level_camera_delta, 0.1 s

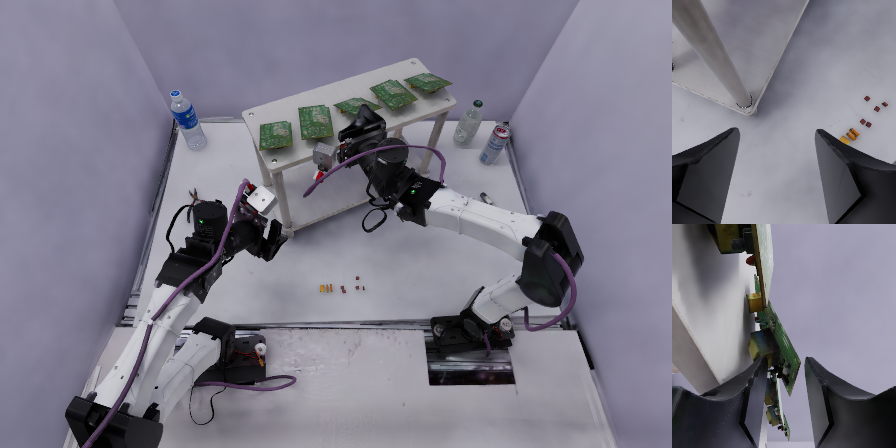R 64 574 609, -43 -2 90, 1 -100 -1, 29. L -128 724 411, 59 43 68, 76 -1 -65, 60. Camera 941, 1 86 51, 100 -1 0

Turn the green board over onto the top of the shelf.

R530515451495503494501 L500500500500500500501
